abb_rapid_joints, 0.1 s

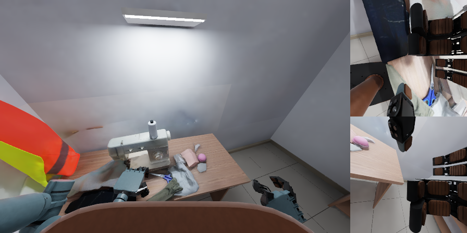R joints 88 -94 34 70 -97 -132 -37, 272 -423 178, 80 0 -60, 2 100 3, 70, tips -75 -65 114, -91 -147 119, -68 -160 116, -14 -82 62, 5 -92 53. L joints -118 -77 5 122 52 -102 108, 293 179 100, -16 -3 -99, 94 30 -16, 76, tips -75 68 112, -89 155 115, -66 167 113, -12 82 61, 8 92 54. Torso joints 136. Base. Camera 54 0 711, 84 0 -55, 0 -100 -1
T_ROB_R: MoveAbsJ [88.2,-94.1,33.9,69.9,-96.7,-131.8,-37.2], vmax, fine, tool0;
T_ROB_R: g_MoveTo 70.4;
T_ROB_R: Set_thumb [-74.5,-65.1,114.3];
T_ROB_R: Set_index [-91.3,-147.0,118.9];
T_ROB_R: Set_middle [-68.3,-159.7,115.9];
T_ROB_R: Set_ring [-14.1,-81.6,61.7];
T_ROB_R: Set_little [5.4,-91.9,52.7];
T_ROB_L: MoveAbsJ [-117.7,-77.3,5.0,122.2,52.1,-102.3,107.6], vmax, fine, tool0;
T_ROB_L: g_MoveTo 75.8;
T_ROB_L: Set_thumb [-74.6,67.5,112.2];
T_ROB_L: Set_index [-89.2,154.7,115.2];
T_ROB_L: Set_middle [-65.6,166.9,112.9];
T_ROB_L: Set_ring [-12.1,82.3,60.7];
T_ROB_L: Set_little [8.3,92.0,53.9];
Set_torso [136.0];
Set_base [0.0,0.0,0.0];

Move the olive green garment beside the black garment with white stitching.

T_ROB_R: g_MoveTo 72.7;
T_ROB_R: Set_thumb [-74.5,-65.3,114.2];
T_ROB_R: Set_index [-91.0,-146.4,119.0];
T_ROB_R: Set_middle [-68.0,-159.1,115.9];
T_ROB_R: Set_little [5.4,-92.0,52.8];
T_ROB_L: MoveAbsJ [-117.7,-79.2,5.8,120.0,52.2,-101.4,109.2], vmax, fine, tool0;
T_ROB_L: g_MoveTo 79.7;
T_ROB_L: Set_thumb [-74.4,68.3,111.8];
T_ROB_L: Set_ring [-12.1,82.4,61.0];
T_ROB_L: Set_little [8.3,91.9,53.8];
Set_base [-0.3,-0.1,0.0];
